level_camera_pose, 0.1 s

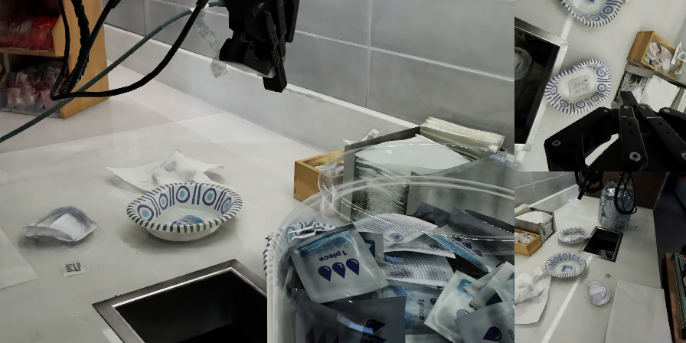R 19 167 709, 19 89 42, 47 -46 76, 2. Camera 406, 0 36 93, 100 0 0
R505542427519589542547454576002

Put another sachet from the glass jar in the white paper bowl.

R498545433521588543547452574000
